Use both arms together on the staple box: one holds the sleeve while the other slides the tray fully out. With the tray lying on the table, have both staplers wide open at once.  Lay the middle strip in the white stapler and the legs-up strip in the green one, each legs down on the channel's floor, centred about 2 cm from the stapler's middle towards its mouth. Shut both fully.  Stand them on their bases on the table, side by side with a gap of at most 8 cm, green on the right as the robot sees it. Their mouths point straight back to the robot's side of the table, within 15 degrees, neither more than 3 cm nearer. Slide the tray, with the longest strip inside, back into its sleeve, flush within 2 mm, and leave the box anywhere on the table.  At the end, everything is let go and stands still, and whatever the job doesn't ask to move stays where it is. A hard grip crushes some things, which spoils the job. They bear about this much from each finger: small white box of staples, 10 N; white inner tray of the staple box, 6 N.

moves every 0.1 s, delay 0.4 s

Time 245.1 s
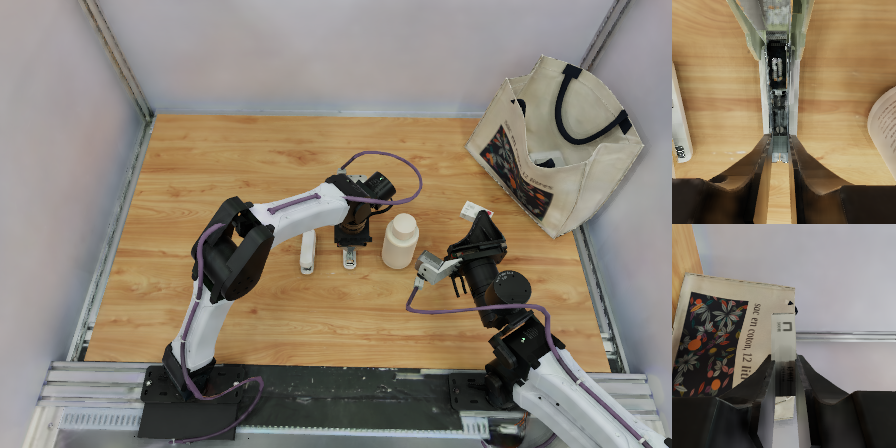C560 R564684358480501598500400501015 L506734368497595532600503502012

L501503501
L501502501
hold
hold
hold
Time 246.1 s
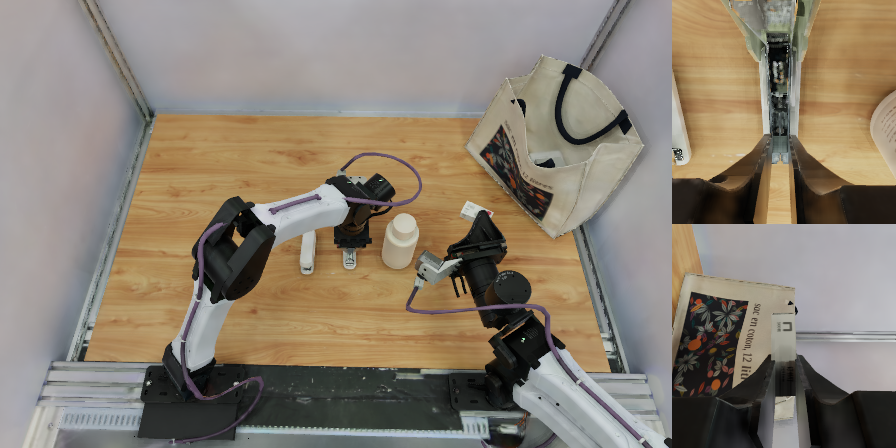C560 R564684358480501598500400501015 L506735368496595532600503502014

hold
L500494500
L500490500
L500486500
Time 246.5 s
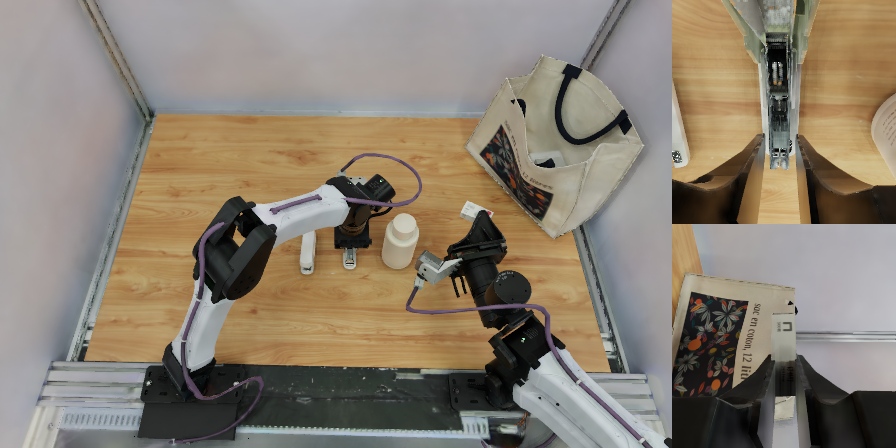C560 R564684358480501598500400501015 L506736368496595532600503502022

L500481499
L501473492
L503465486
L504466487
L504467492503500497500
L506470496503500496500
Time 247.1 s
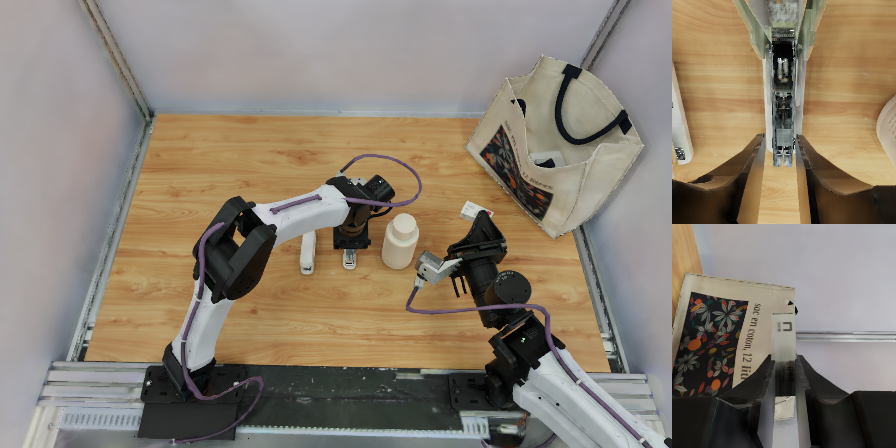C560 R564684358480501598500400501015 L505736367495595530600505502022

L506475498503500497500
L506477499503500497500
L507477499503501497500
L507478500504501497500
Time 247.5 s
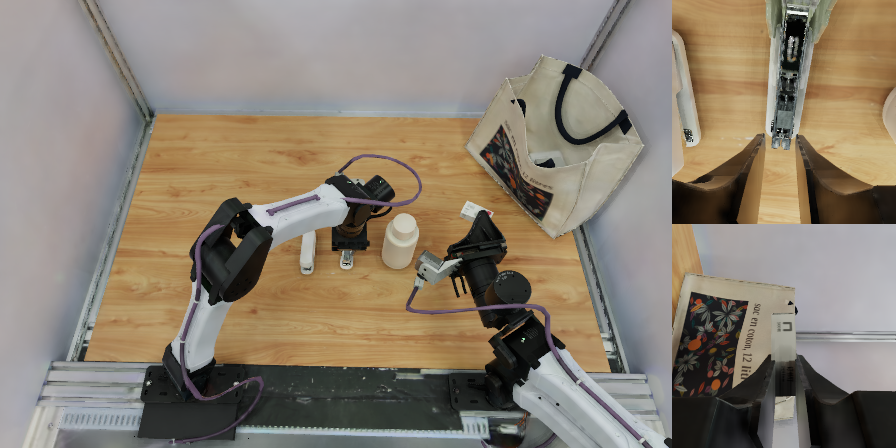C560 R564684358480501598500400501015 L504734365493595529600506503022

L506482501503501497500
L502490501
hold
L498505501
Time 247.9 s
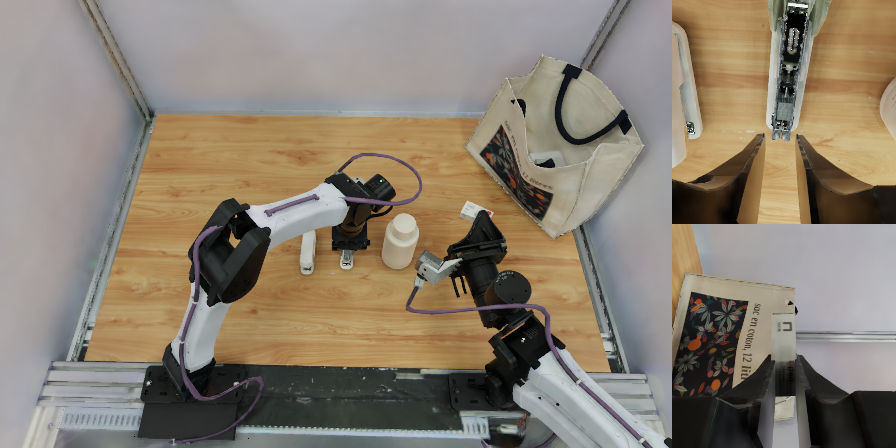C560 R564684358480501598500400501015 L505730364495595530600505503022

L498505501
L498505501
L498505501
L499505501
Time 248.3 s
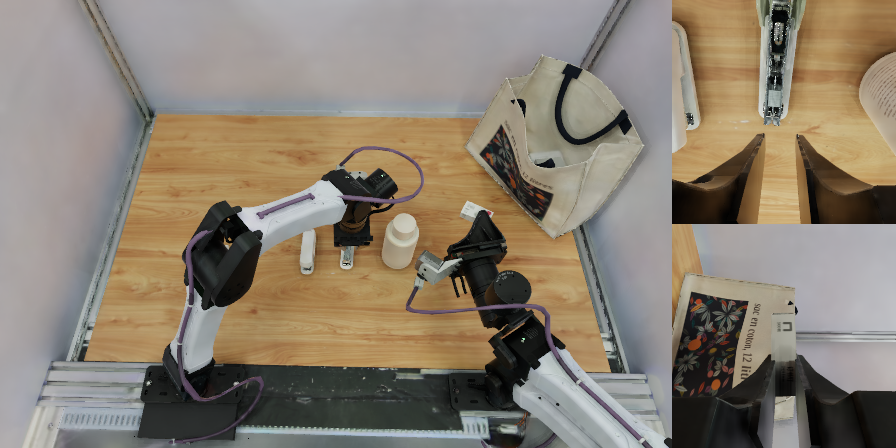C560 R564684358480501598500400501015 L506726364497595532600502503022

L499505500
L499505500
L499505500
L499505500
L500505499
L500505499
L500504499
L499503500
L499502500
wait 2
L500498514500501500532
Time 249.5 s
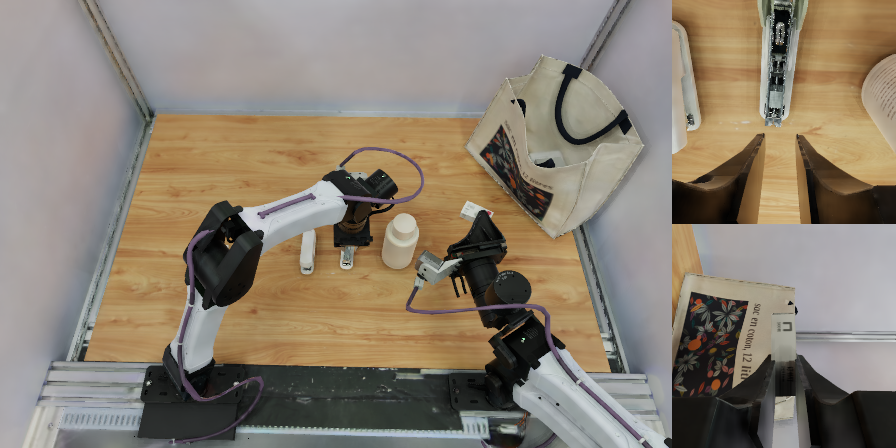C560 R564684358480501598500400501015 L506727364496595532600503503022

L499495529499502500532
L501491541499504500523
L500488548499504499500
L498487540497506500500
L499489529496507500500
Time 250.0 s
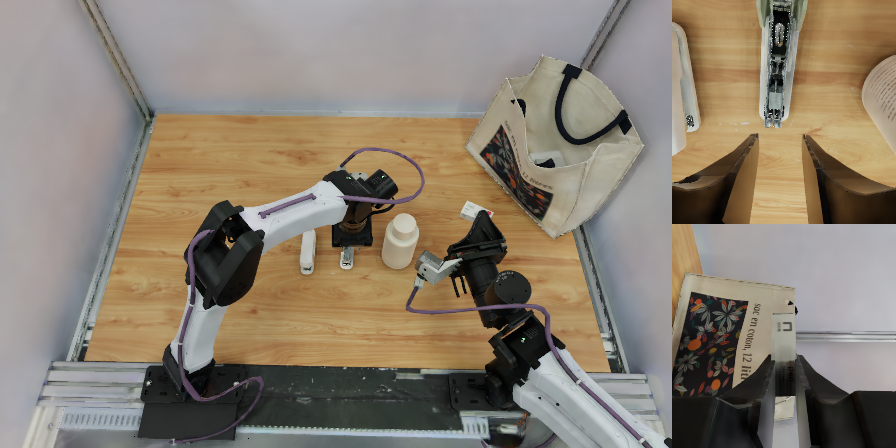C560 R564684358480501598500400501015 L506727365496595532600503502042

L500492519495507500500
L500495513495506500500
L500496510495505499500
L500496509496504499500
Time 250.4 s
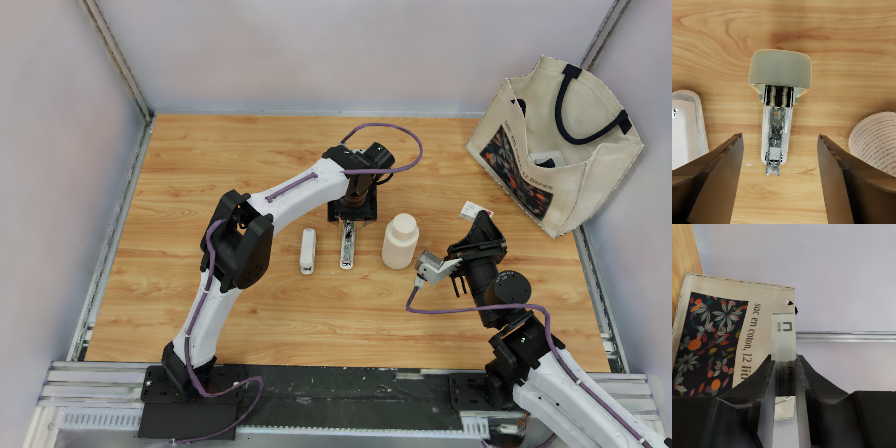C560 R564684358480501598500400501015 L507726383497594534600503501054

L500496507496504498500
L500496506496504498500
L501496506496503498500
L502496507497503498500
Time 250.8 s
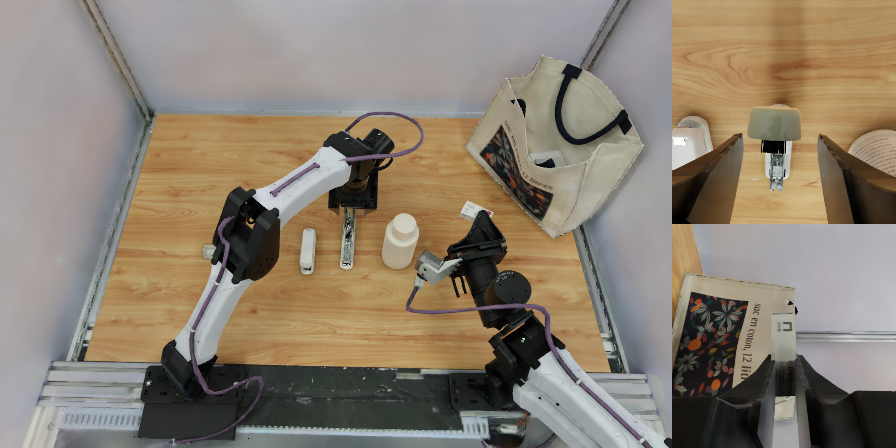C560 R564684358480501598500400501015 L507726388497595532600505497054

L501496507497503498500
L500496503497502498500
L500495500497502498500
L500494498497501498500
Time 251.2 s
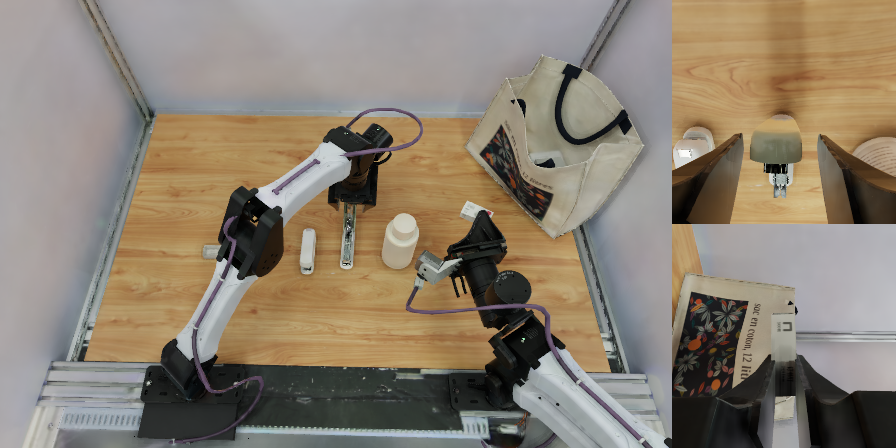C560 R564684358480501598500400501015 L507727391497595531600505495054

L501493498498501497500
L502493499498501497500
L502494499498501497500
L501494499499501497500
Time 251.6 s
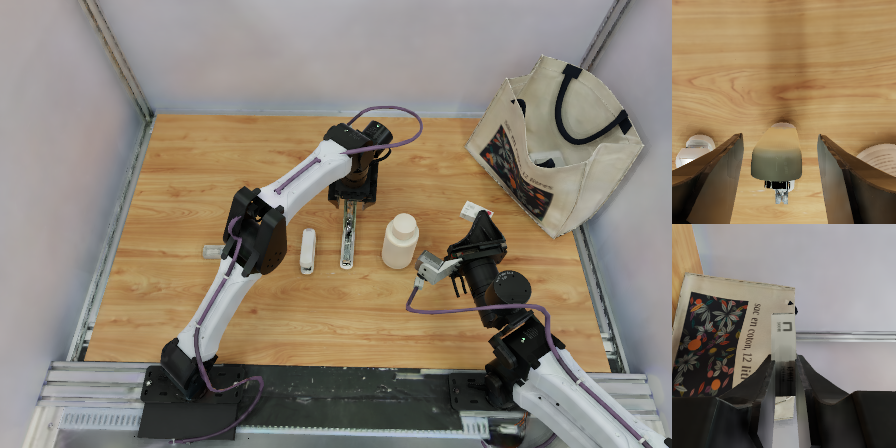C560 R564684358480501598500400501015 L507727392497595530600505494054

L501496500
L500498499
L500498499
L500498499
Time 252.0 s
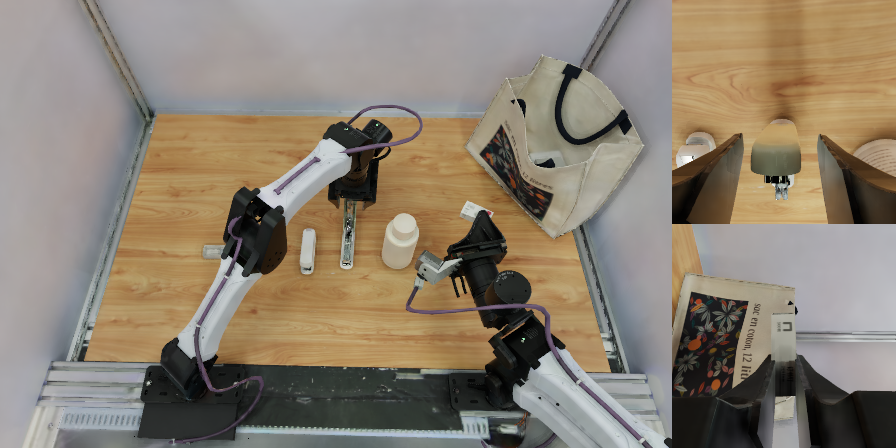C560 R564684358480501598500400501015 L507727392498596529600504493054

hold
L500498500
L500496501
L501495501
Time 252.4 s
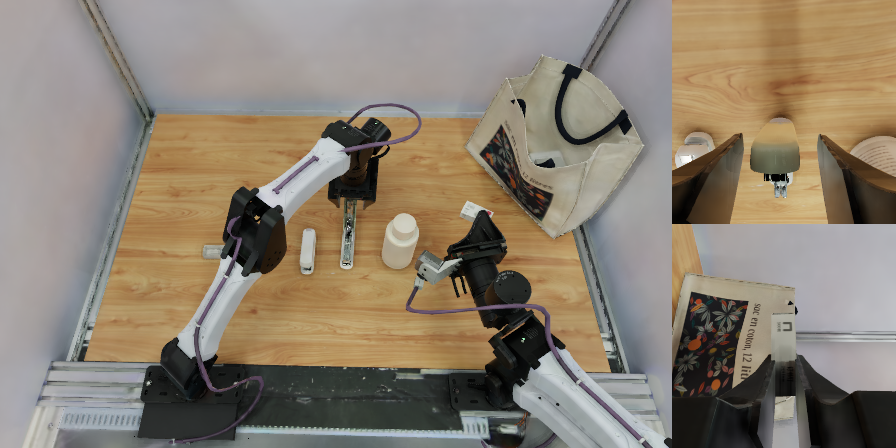C560 R564684358480501598500400501015 L507726392499596528600503493054

L501495502
L501494501
L501492502
L501493502
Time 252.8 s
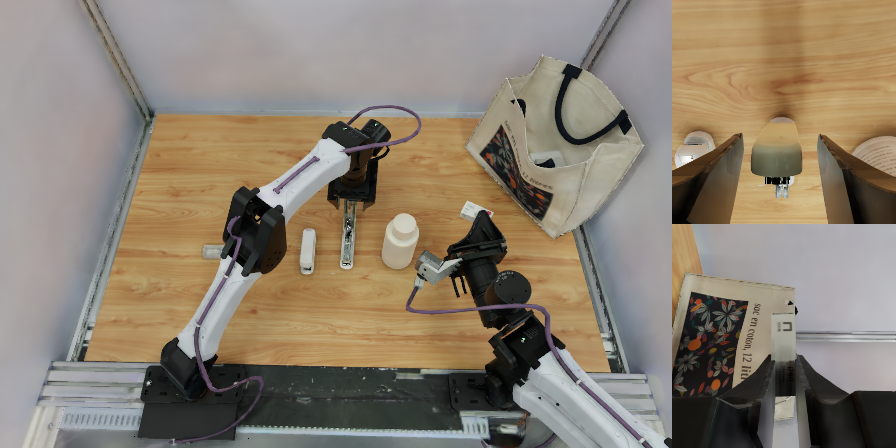C560 R564684358480501598500400501015 L507727392499596527600503493054

L501494501
L501497501
hold
hold
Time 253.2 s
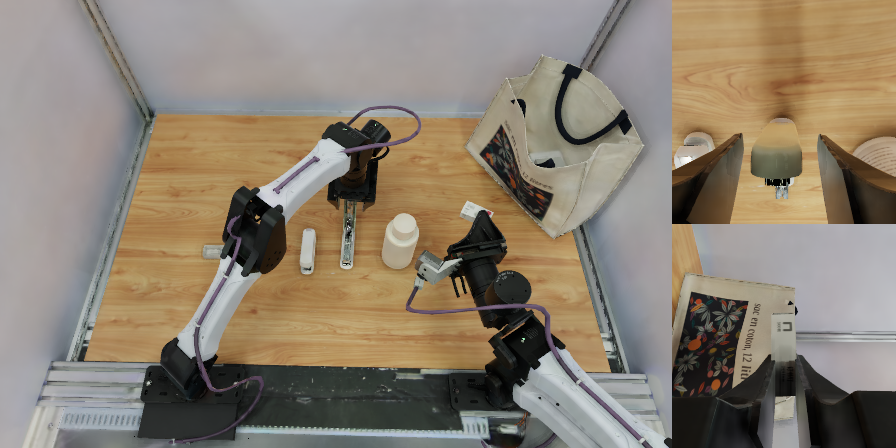C560 R564684358480501598500400501015 L507727392499596528600503493054

L500500501500500500466
L500500501500500500466
L500500501500500500476
L500500501500500500492
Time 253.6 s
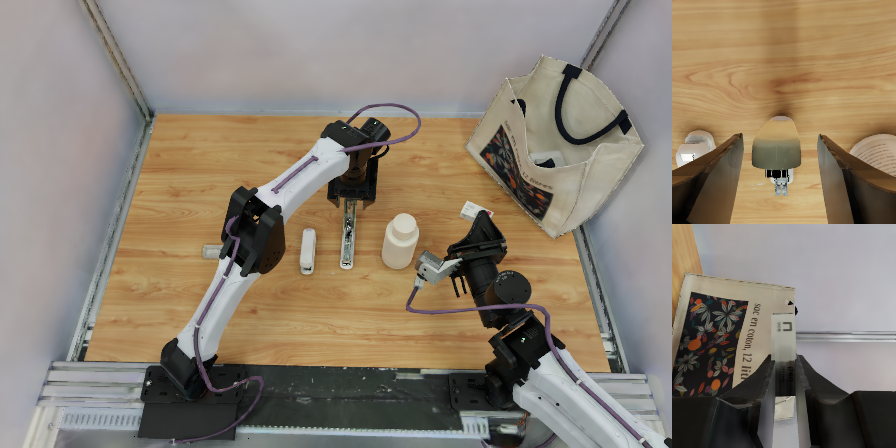C560 R564684358480501598500400501015 L507726392500596528600502493054

L500500500500500500492
L500500500500500500492
L500500499502500500490
L500499498504500500490
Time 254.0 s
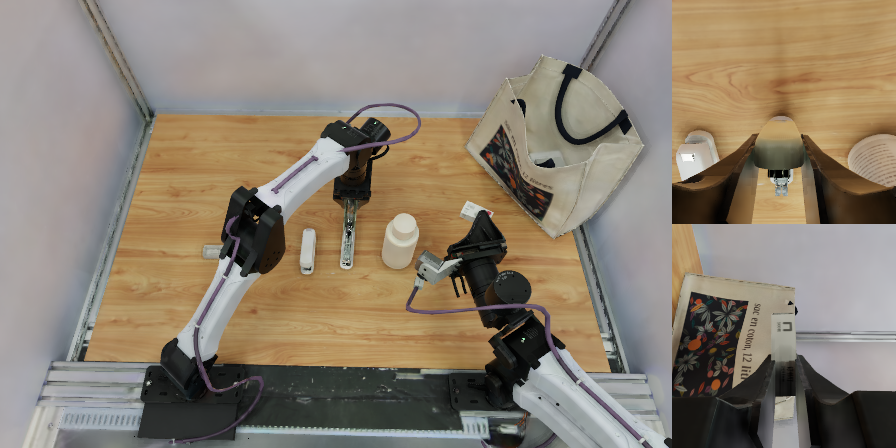C560 R564684358480501598500400501015 L507726392500596528600502493029

L500497496508500500490
L499496495512500500490
L499495494517499500490
L502493493521499499490
L505493494524499498490
L506493496525499497490
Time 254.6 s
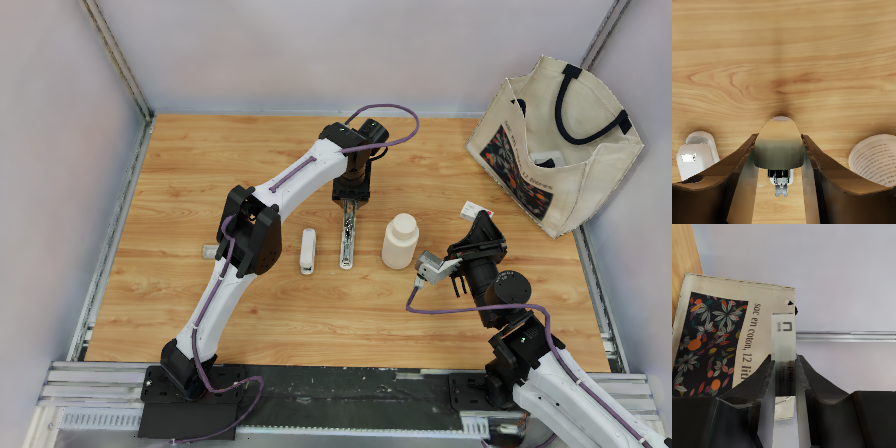C560 R564684358480501598500400501015 L506726391500595531600502493029

L506493499526498496490
L506494500526497496490
L506494500527497496490
L505494499527497496490
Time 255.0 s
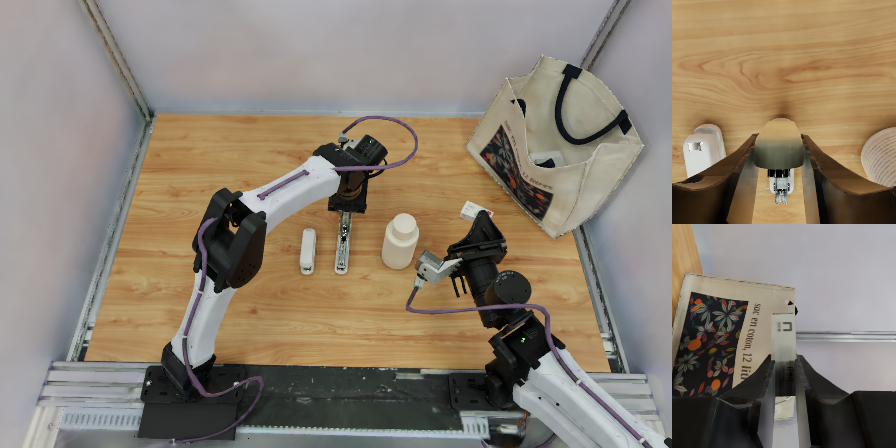C560 R564684358480501598500400501015 L505724386500588547600504491029

L505495499527497496490
L505496498527497496490
L504497498527498496490
L503498497527498496490
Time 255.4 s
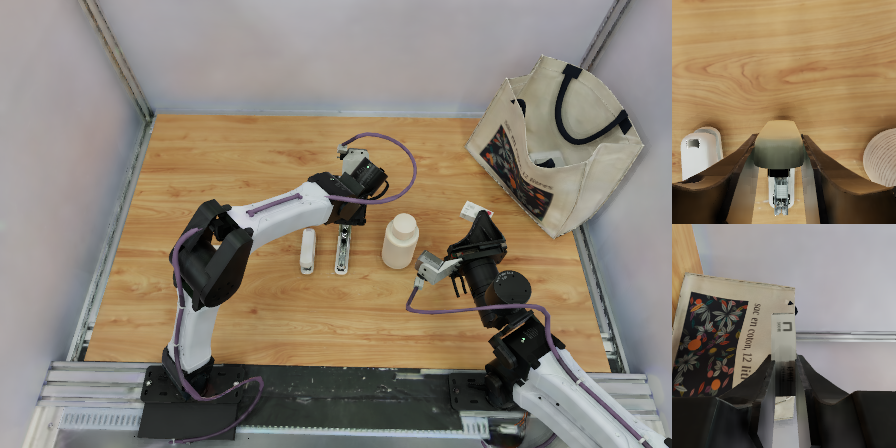C560 R564684358480501598500400501015 L505722383502578563600504491029

L502498500520498496490
L502499500518497497490
L501499499517497497490
L499500496517498498490
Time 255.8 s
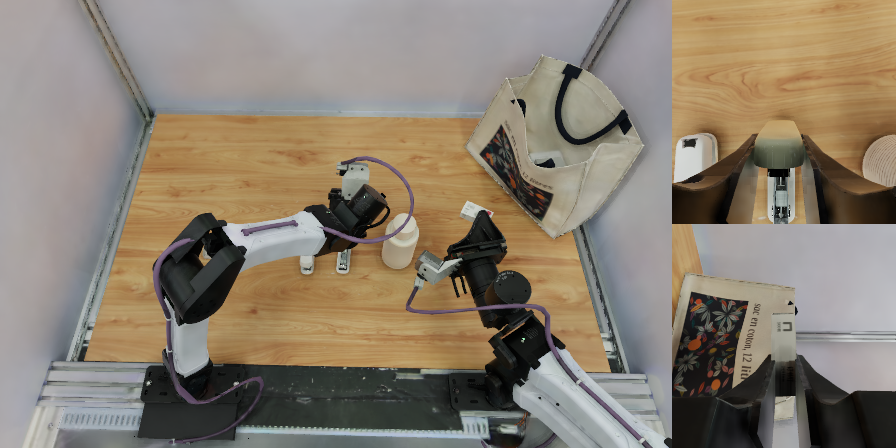C560 R564684358480501598500400501015 L505721379504560580600504492029

L499501493518498498490
L498500493518498497490
L498501493517498497490
L498500495513498498490
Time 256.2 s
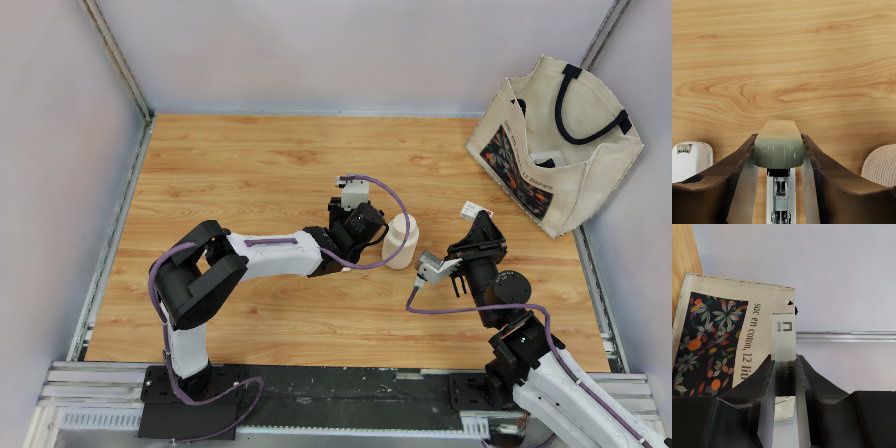C560 R564684358480501598500400501015 L506721378505547588600503493029

L499500498509498498490
L498502500506498499490
L496507499503498500490
L495510497
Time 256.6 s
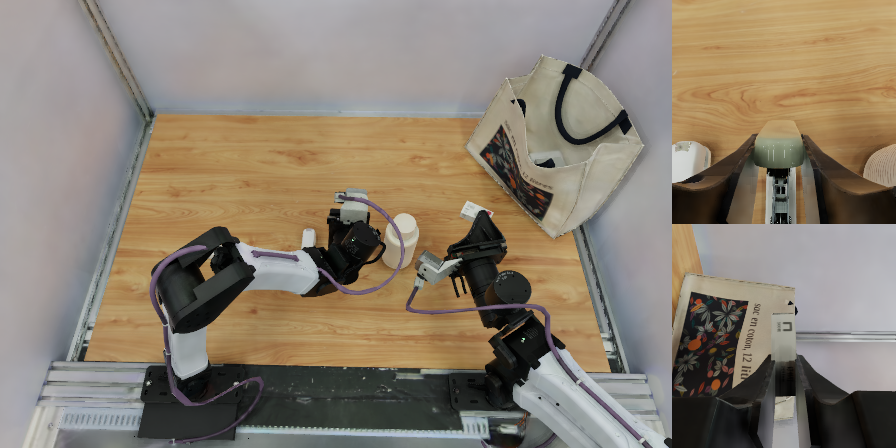C560 R564684358480501598500400501015 L506721376506534594600502492029

L495512496
L496511497
L498509497
L499506498
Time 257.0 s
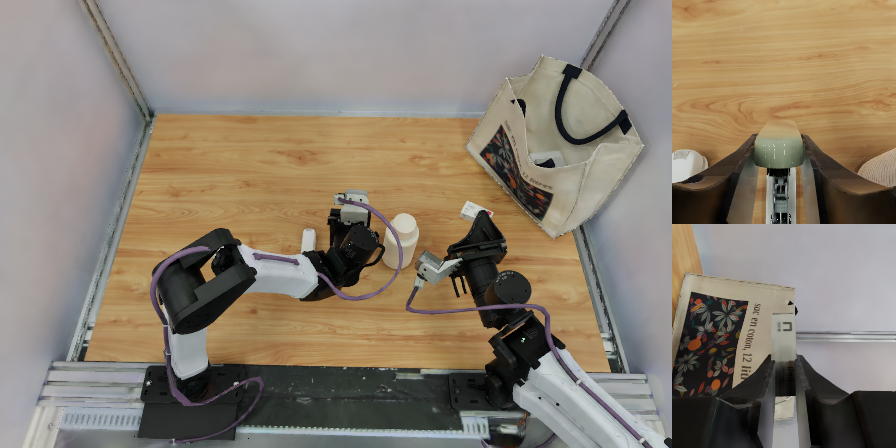C560 R564684358480501598500400501015 L506718377507530595600500493029

L499503499
hold
hold
L500501500500500500520
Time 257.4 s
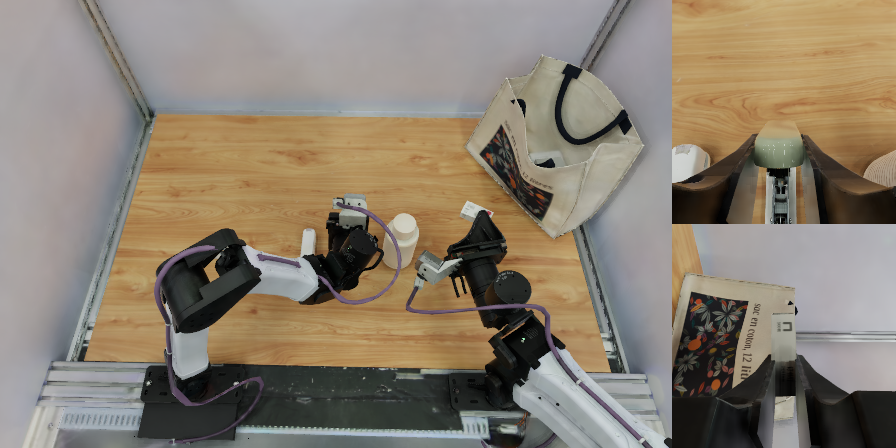C560 R564684358480501598500400501015 L505721376505529595600501494029

L500501499500500500520
L500501500500500500518
L500503499
L500503499
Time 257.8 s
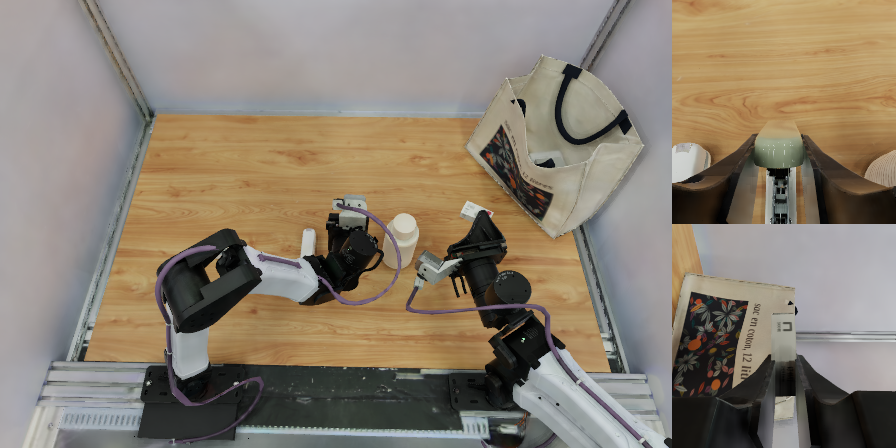C560 R564684358480501598500400501015 L505721376505529595600501494030

L500503499
L500502499
L500490507
L501479515
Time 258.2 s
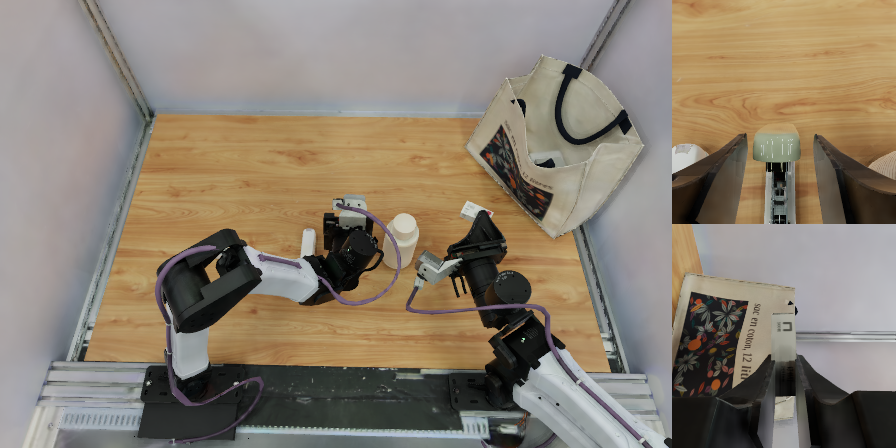C560 R564684358480501598500400501015 L505721376505529596600501495048

L502469522
L505458527
L505462523
L504470514
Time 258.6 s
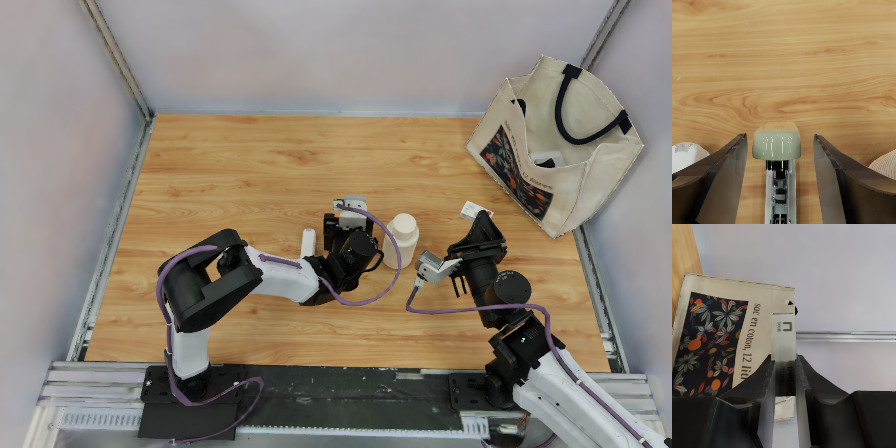C560 R564684358480501598500400501015 L505721376505530595600503494048

L504479506500503498500
L504481504500503498500
L505480505500502497500
L505479506501502496500
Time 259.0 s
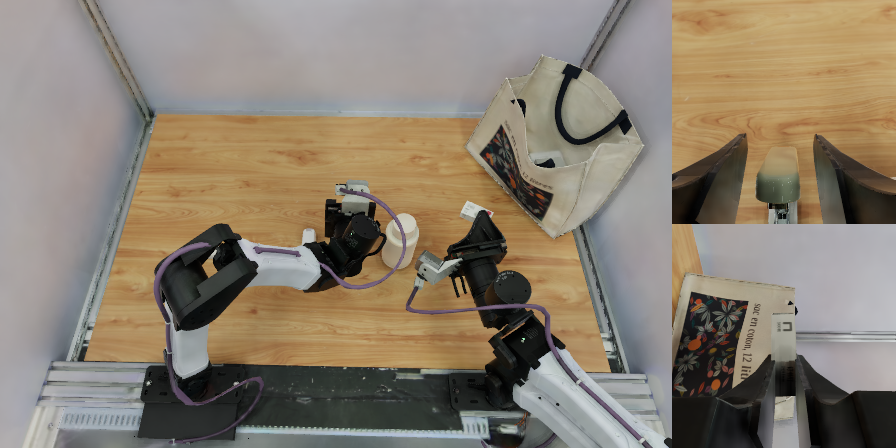C560 R564684358480501598500400501015 L505716382503530595600504496048

L505479506501501496500
L502485504501501497500
L501494502
hold
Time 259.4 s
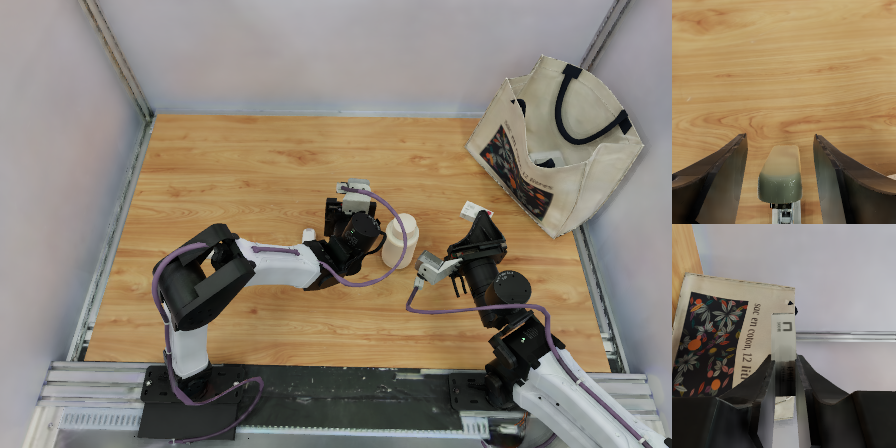C560 R564684358480501598500400501015 L506715382504531595600505494048

L499504500
L499504500
L499503500
L500503500
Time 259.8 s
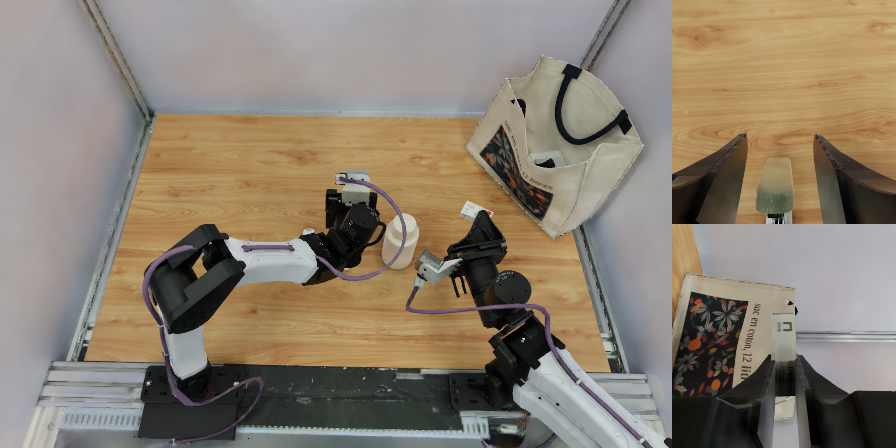C560 R564684358480501598500400501015 L507710383506530595600501493048

L500503500
L500503500
L500503500
L500503500
L500503500
L500502500
L500503500
L500503500
L500502500
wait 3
L500500500501499499461
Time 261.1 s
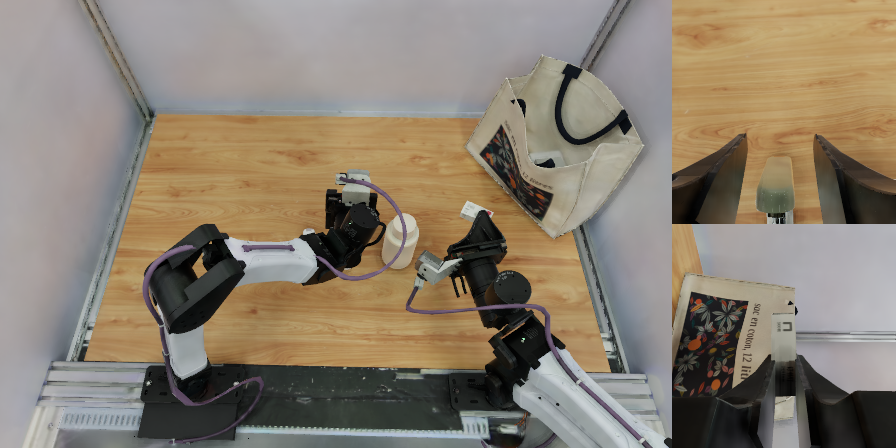C560 R564684358480501598500400501015 L507710383506530595600502493048

L499500500501499499461
L500500500501499499472
hold
hold
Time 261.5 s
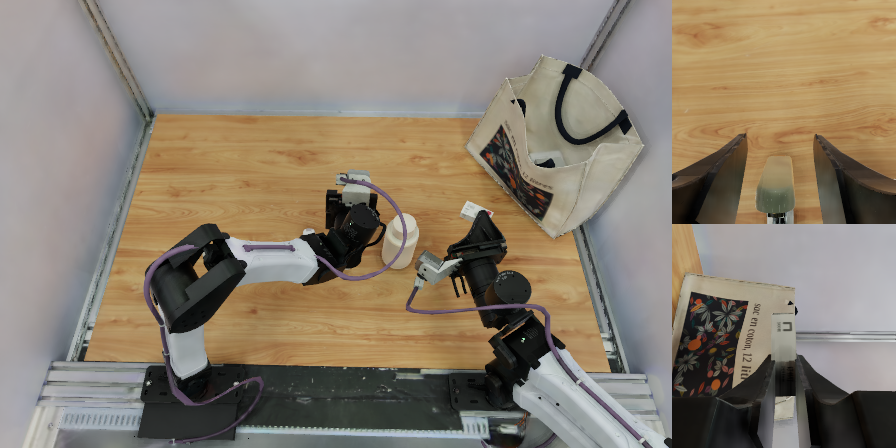C560 R564684358480501598500400501015 L507711383506530595600502493037

hold
hold
L499509498494500501500
L498518497488500501500
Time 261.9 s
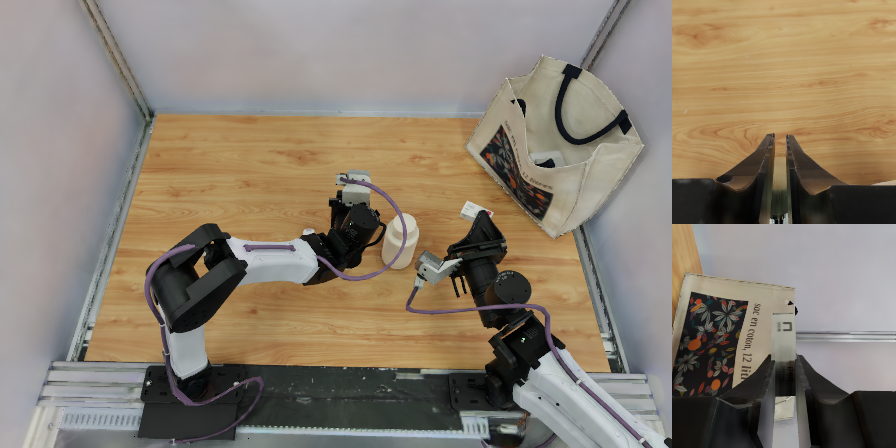C560 R564684358480501598500400501015 L507711383506530595600502494008

L499522492486501502500
L500522488486501501500
L500520482490501500500
L500518478492502500500
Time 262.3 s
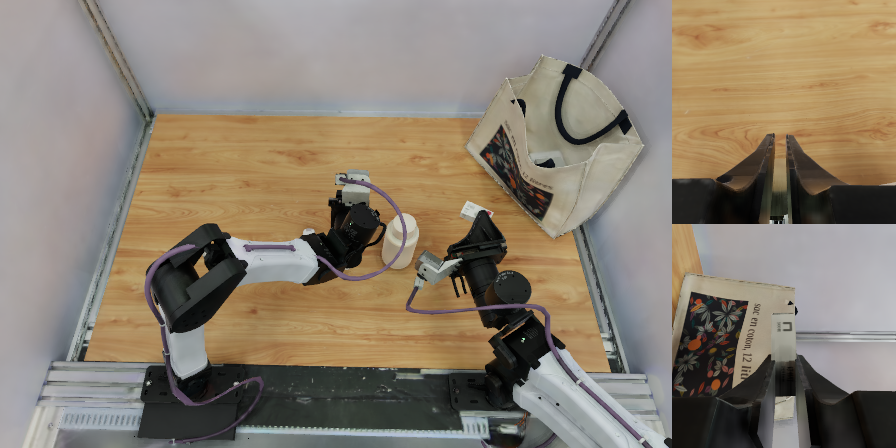C560 R564684358480501598500400501015 L506712383504531595600502495008

L501516475495502499500
L499517470495502500500
L497515469496501501500
L495510472
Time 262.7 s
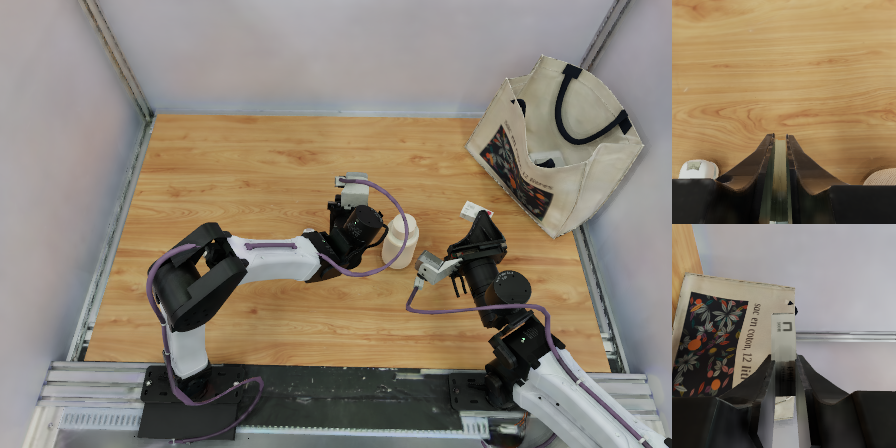C560 R564684358480501598500400501015 L505716381503539592600502496008

L493507474
L492506476
L492501482
L493499485
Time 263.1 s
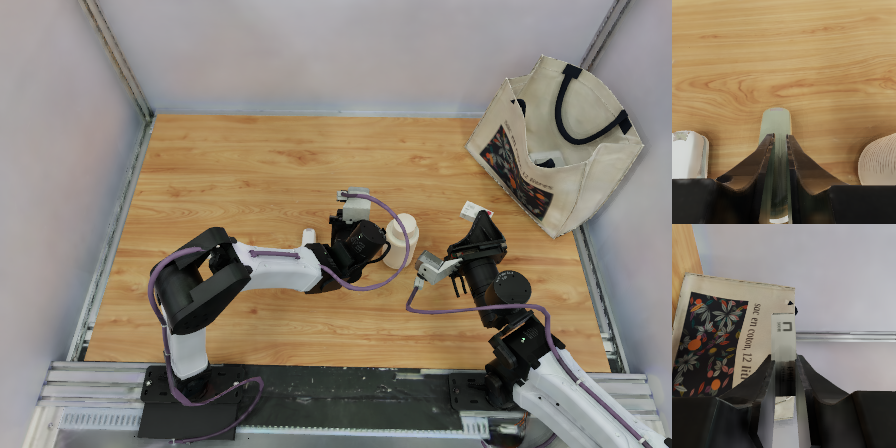C560 R564684358480501598500400501015 L507722373505543590600503493008

L494499488
L494500489
L495502490
L495503491
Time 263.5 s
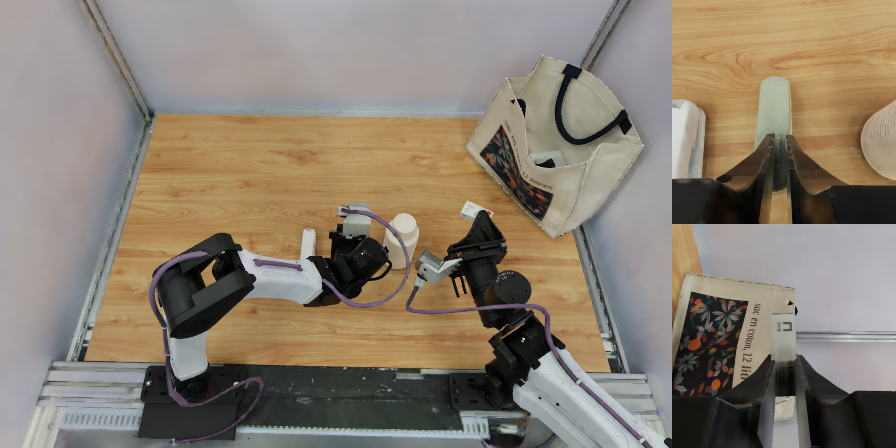C560 R564684358480501598500400501015 L506725368504543590600504493008

L495506490
L495508490
L495509490
L495511490
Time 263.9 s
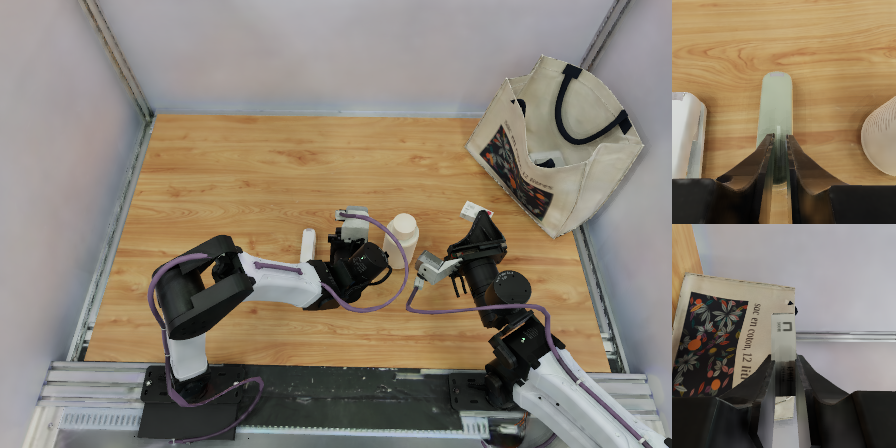C560 R564684358480501598500400501015 L505726367504542591600503495008

L495511490
L495510490498501502500
L495510491498501502500
L495510492497501502500
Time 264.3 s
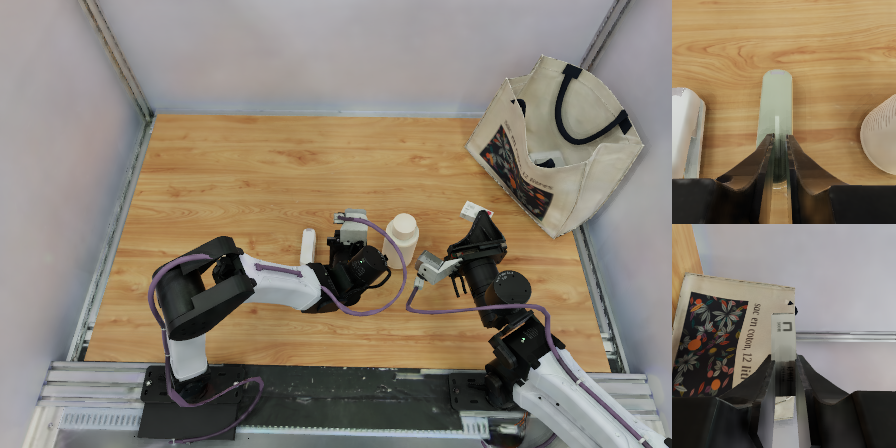C560 R564684358480501598500400501015 L505726366504541591600501496008

L495510492497501503500
L495510492497502503500
L495509493497502503500
L496508494497501503500
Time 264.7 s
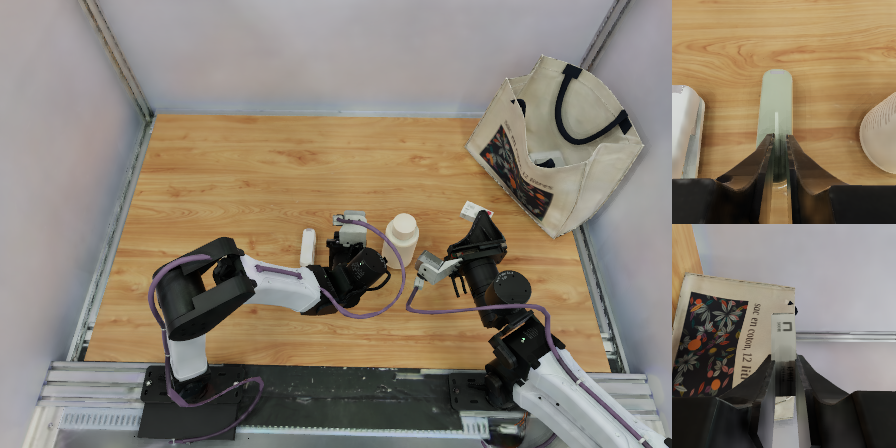C560 R564684358480501598500400501015 L505726365504540592600500496008

L498504497
hold
hold
L502499500
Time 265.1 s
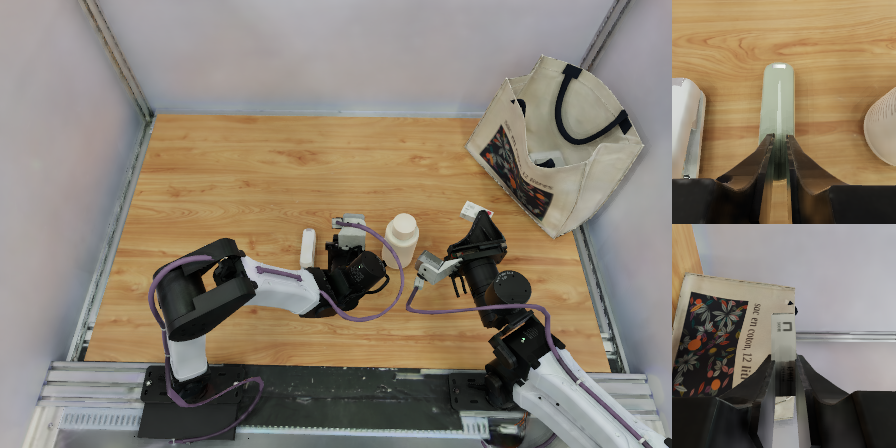C560 R564684358480501598500400501015 L504729364504541591600502495008

L502498501
L502497501
L503497501
L503497501
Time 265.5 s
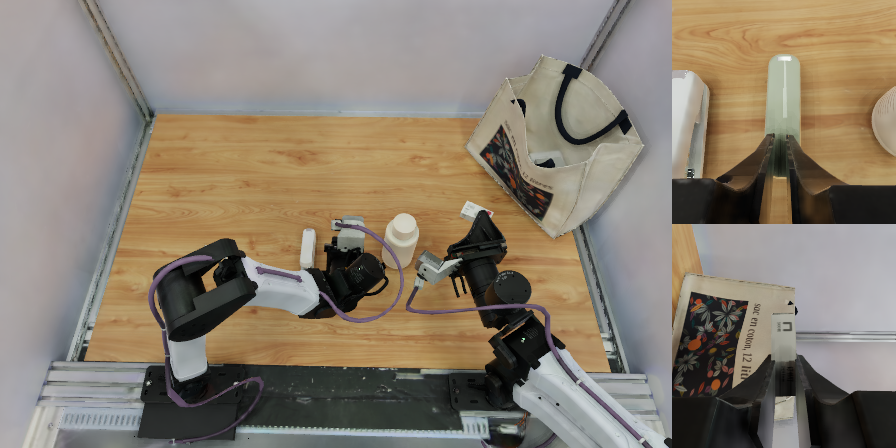C560 R564684358480501598500400501015 L503729363503543590600503495008

L503497501
L503497501
L502498501
L502498501
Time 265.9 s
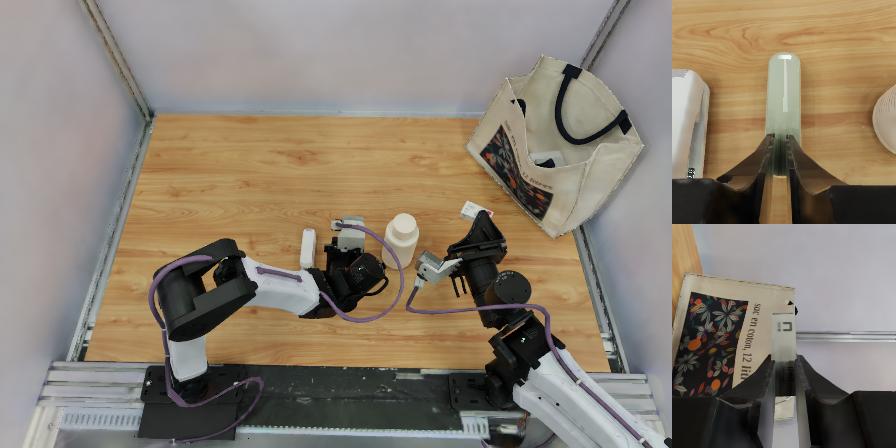C560 R564684358480501598500400501015 L503729363503543590600503495008

L502498501
L502498501
L502498501
L502498501
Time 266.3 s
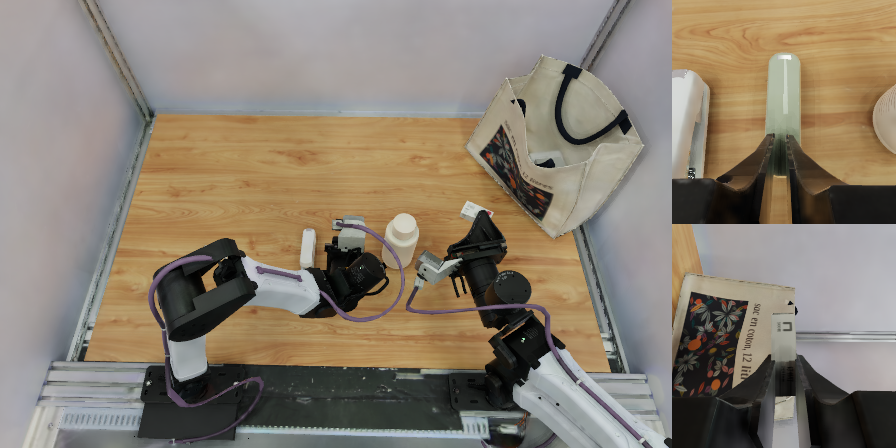C560 R564684358480501598500400501015 L504729363503543590600503495008

L502498501
L502496501
L502493501
L501492501
L500491501
L499483501
L499476501
L495468501500498500500
L491463502500496499500
L476472503497489497500
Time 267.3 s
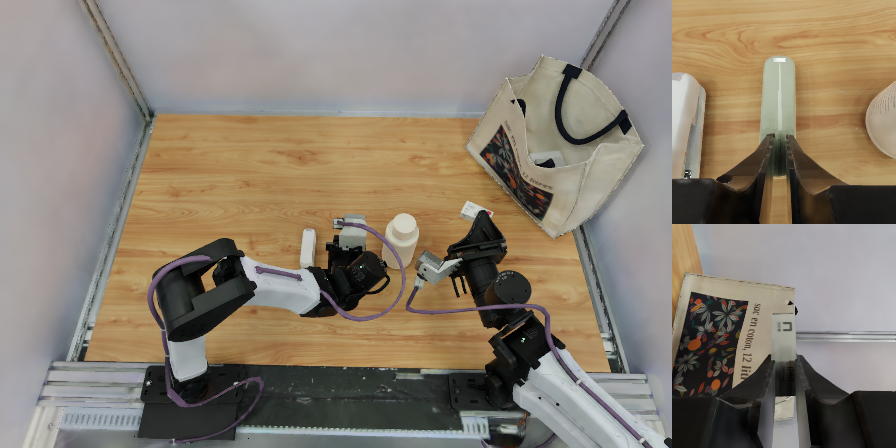C560 R564684358480501598500400501015 L505728363504543590600502494008

L464483504494483494500
L452495504491477493535
L446501505489474493535
L446501504489473492525
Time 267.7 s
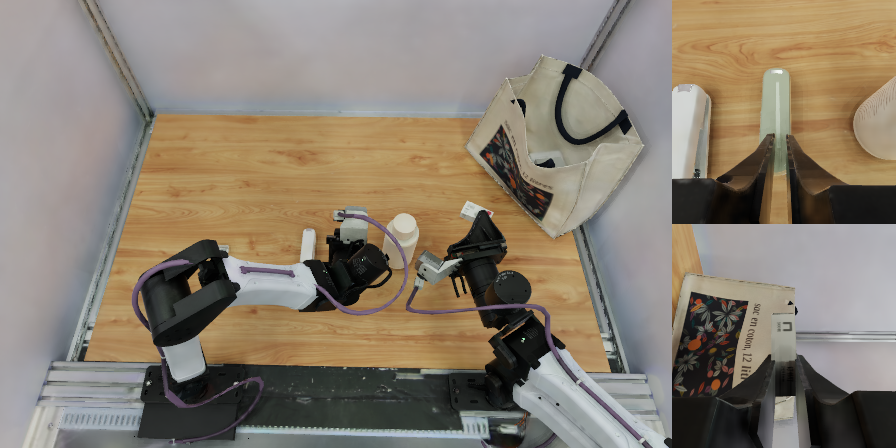C560 R564684358480501598500400501015 L505719363505544590600500494008

L448499502490474492500
L447499501490474491500
L448498501490474491500
L448498501490474491500
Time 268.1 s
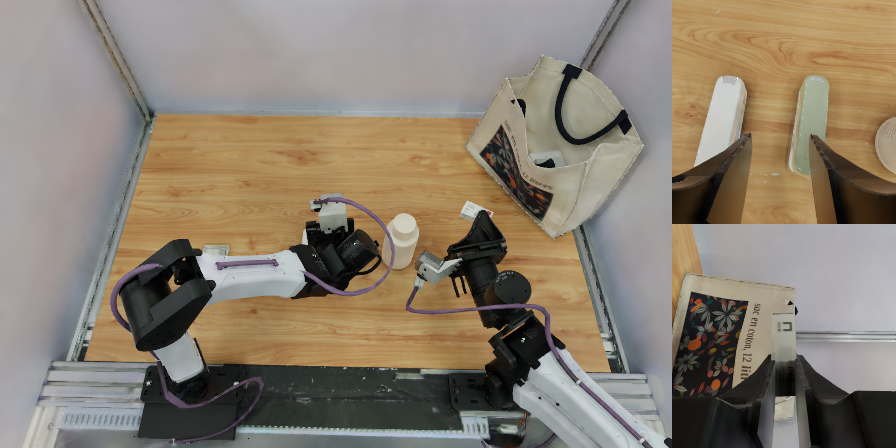C560 R564684358480501598500400501015 L492718365490553584599494516043

L450498501490474491500
L450499500490474492500
L451499499489474492500
L451498498489475492500
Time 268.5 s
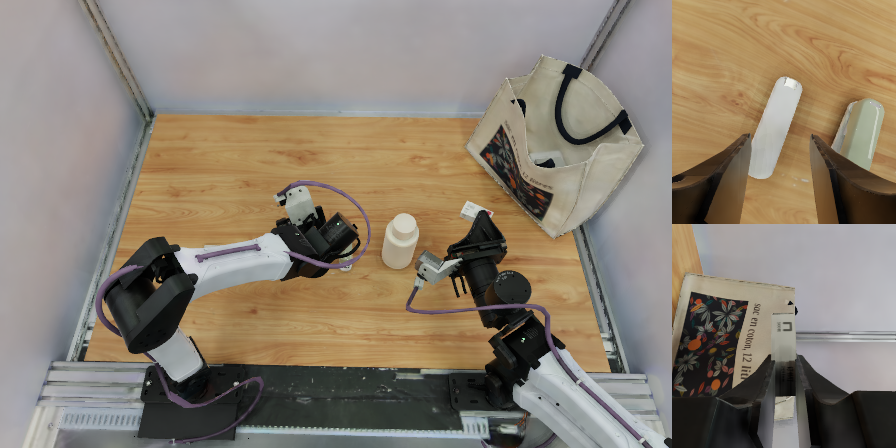C560 R564684358480501598500400501015 L478719366476564573591488540043

L451498498489475492500
L452498497489476492500
L453499497489476492500
L454501496489476492500
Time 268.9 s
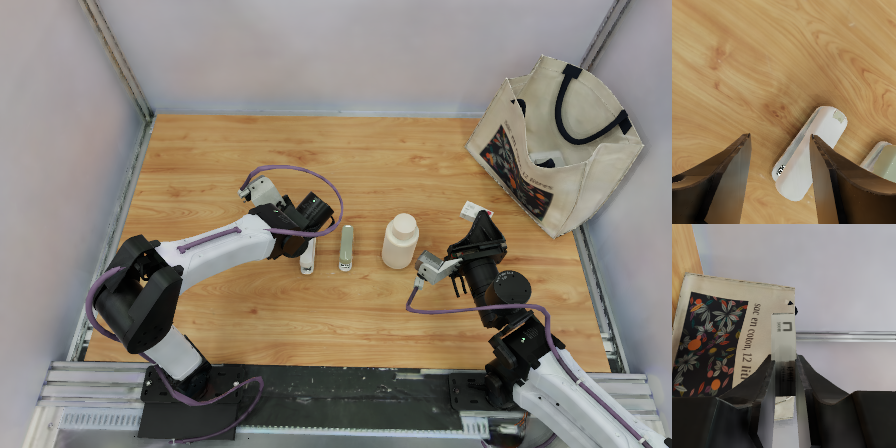C560 R564684358480501598500400501015 L464719368466574558576486563043

L454504496489477492500
L455509496488477493500
L456514496487477493500
L459521496487478493500
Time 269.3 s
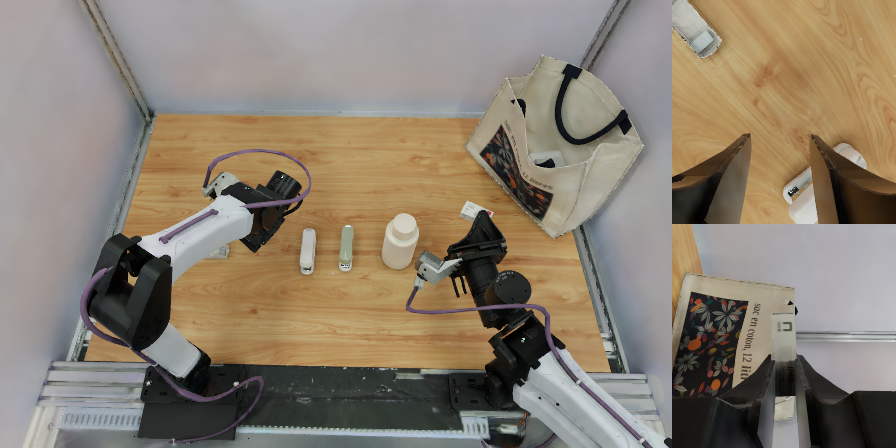C560 R564684358480501598500400501015 L450719369461583541557487581043

L463527495487481494500
L470526494489484495500
L477522495491487496500
L481519495492490497500
